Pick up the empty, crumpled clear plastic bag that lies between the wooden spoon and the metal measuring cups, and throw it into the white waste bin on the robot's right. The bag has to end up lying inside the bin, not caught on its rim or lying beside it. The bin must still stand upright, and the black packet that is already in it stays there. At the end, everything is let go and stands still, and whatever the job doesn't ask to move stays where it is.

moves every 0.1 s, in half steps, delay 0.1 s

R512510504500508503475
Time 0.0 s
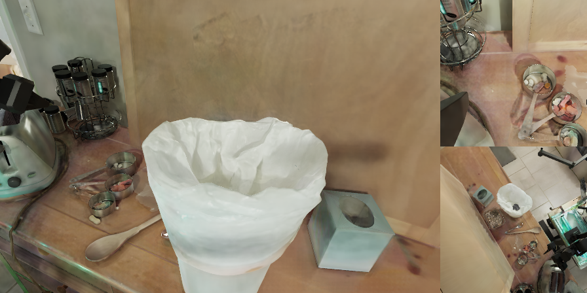C535 R404572379534565569590499456085

R524522505501516506475
R539536508500528510487
R552544510501534513508
R561554511501542516500
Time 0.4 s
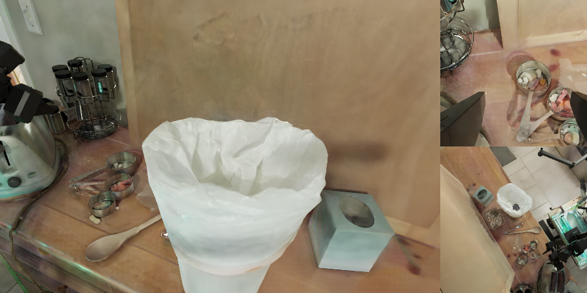C535 R410578380539566564583503445062

R562556513503544517500
R562558513501546516500
R562556513501546516500
R564556514503548517500
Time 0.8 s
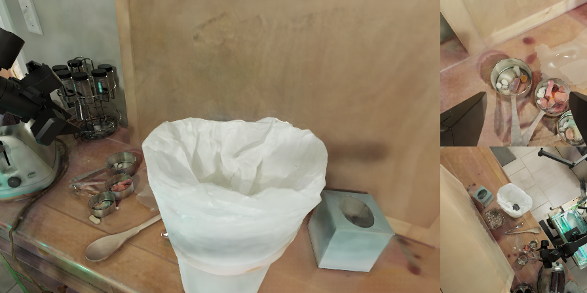C535 R422590382550571550562512422059

R562554513503548517500
R561554511501546516500
R561556511501546516500
R560556513503546517500
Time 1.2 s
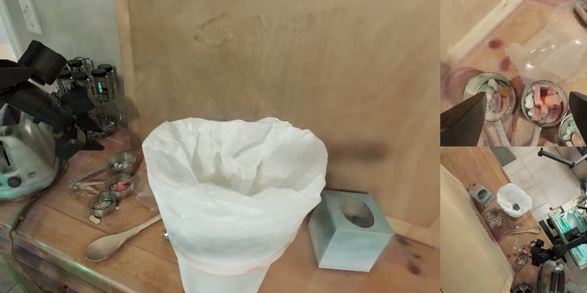C535 R434601384555577533531517407059

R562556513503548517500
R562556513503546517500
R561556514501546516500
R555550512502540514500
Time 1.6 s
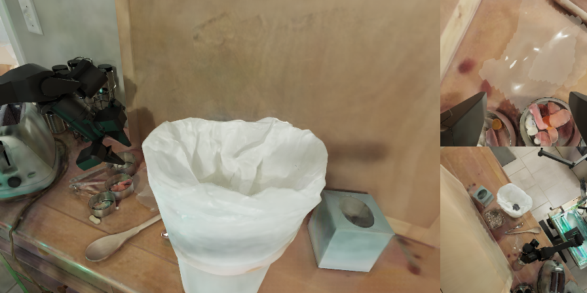C535 R447614387554583515497520402059

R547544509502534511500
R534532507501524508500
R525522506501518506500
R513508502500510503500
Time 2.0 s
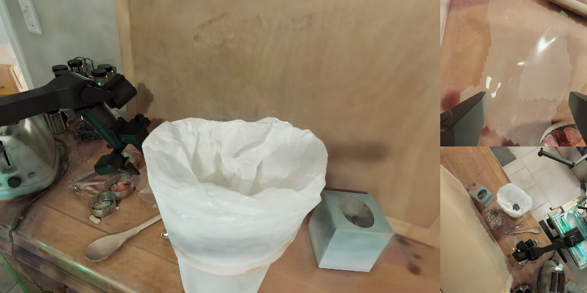C535 R455622388550587503474519405059

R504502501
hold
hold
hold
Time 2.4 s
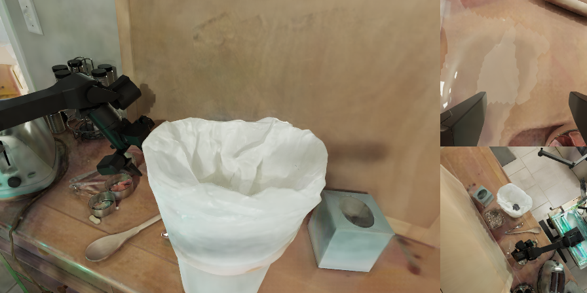C535 R456623388549587502471518406059

hold
R508502513509498501500
R515504523516496502500
R526506533523494502500
